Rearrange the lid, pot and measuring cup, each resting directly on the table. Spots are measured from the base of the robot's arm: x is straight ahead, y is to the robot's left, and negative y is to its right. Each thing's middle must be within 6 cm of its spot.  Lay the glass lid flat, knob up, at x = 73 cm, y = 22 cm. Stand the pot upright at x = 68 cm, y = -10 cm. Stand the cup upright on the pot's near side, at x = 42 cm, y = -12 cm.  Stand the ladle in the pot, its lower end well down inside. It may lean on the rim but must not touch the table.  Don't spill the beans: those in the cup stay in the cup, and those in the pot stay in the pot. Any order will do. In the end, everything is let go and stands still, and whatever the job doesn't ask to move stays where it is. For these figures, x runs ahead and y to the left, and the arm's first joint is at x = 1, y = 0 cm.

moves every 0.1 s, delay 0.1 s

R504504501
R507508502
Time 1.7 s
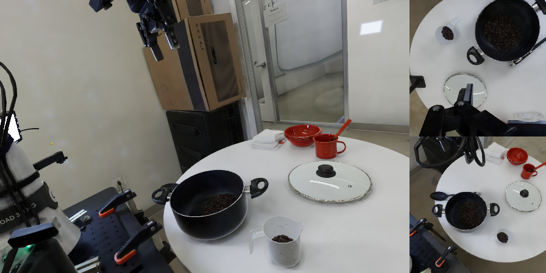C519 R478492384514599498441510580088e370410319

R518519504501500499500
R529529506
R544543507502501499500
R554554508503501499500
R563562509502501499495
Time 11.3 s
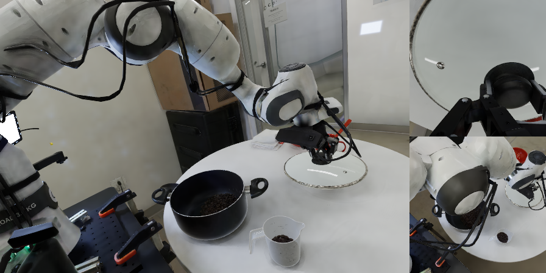C519 R576599410525595517444500583046e467477363

R447487525499495502490
R446485524499495502490
R446484522499495502490
R447484521499495502490
R457486512499497502490
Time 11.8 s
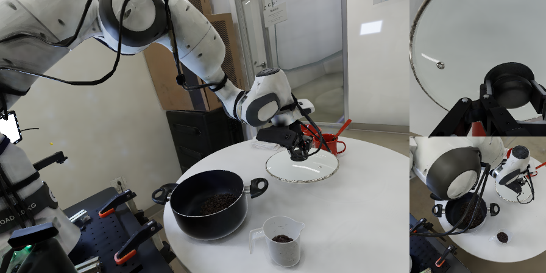C519 R562599423525595519439500579046e464471369

R458487512499497502490
R458488514499497502490
R455488519499496502490
R462489514499497502490
R461489517499497502490
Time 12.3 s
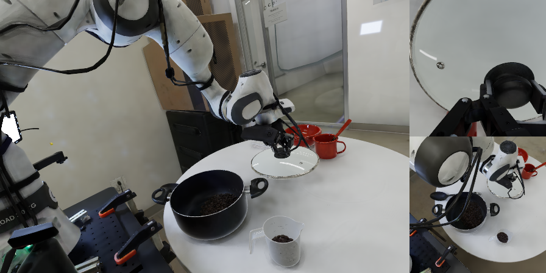C519 R550597432523595520435500576046e460465373

R461489518499496501490
R458489521498496501490
R465489515498497501490
R464490517498497501490
R465491517498497501490
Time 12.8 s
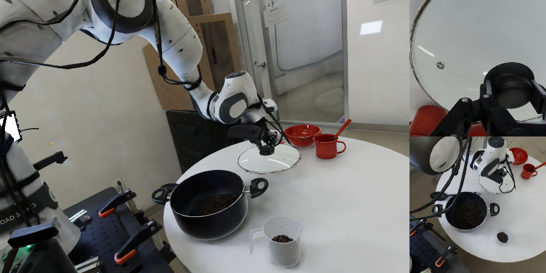C519 R539596443521595521431499572046e456462378

R464492520498496500490
R471492512498497500490
R471495514498497500490
R471496516498497500490
R469498520498496500490
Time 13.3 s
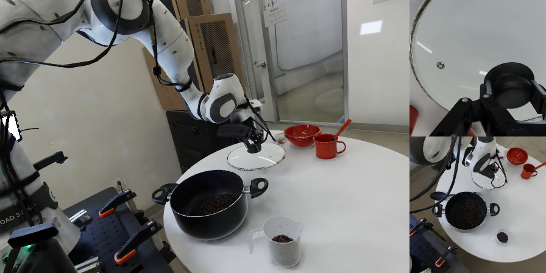C519 R529596454520595523427499568046e452462383

R475498514498497500490
R475502517498497500490
R476506519498497499490
R475510524498496499490
R481509519498497499490
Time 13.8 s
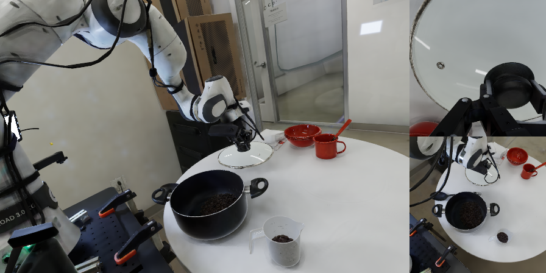C519 R519597464518595524424498564046e448462387

R483511523498497499490
R485513526499497499490
R484516530499497499490
R489513523498497499490
R490515522498498499490
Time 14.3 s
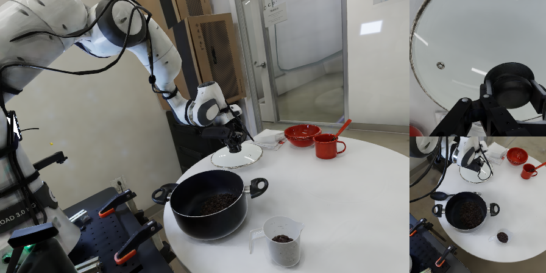C519 R510601475517595525420498561046e444467393

R492514520498498499490
R493513518498498500490
R495511515497498500490
R496510512497498500490
R497509510497499500490
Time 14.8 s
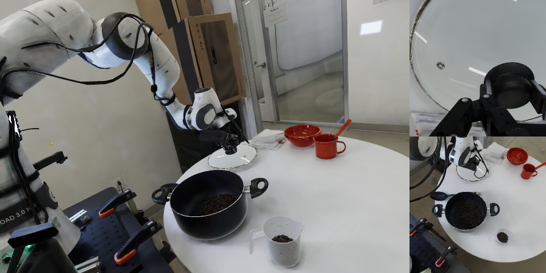C519 R506606483517595526418499558046e442473396

R498508507497499500490
R499507504497500500490
R500508501497500501490
R502509499497500501490
R502507497497500501490
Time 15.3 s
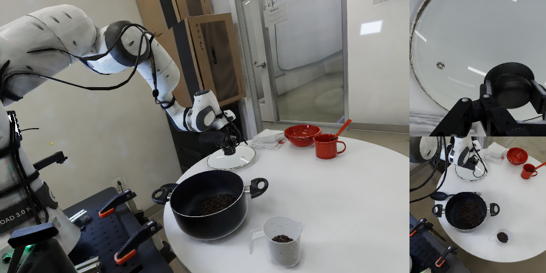C519 R505608486517595526418499557046e441477398

R502507497497500500490
R502508497497500500490
R502506497497500500490
R501506496497500501490
R501505496497500501490
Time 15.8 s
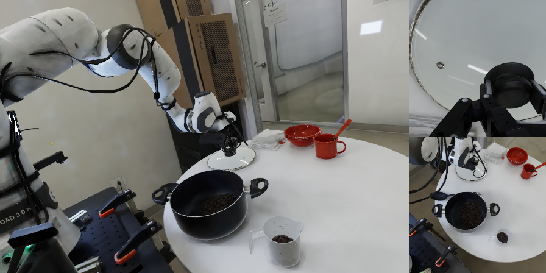C519 R505610487517595527418499557046e441478398

R501505495497500501490
R500505495497500501490
R500505495497500501490
R500505495497500501490
R500505495
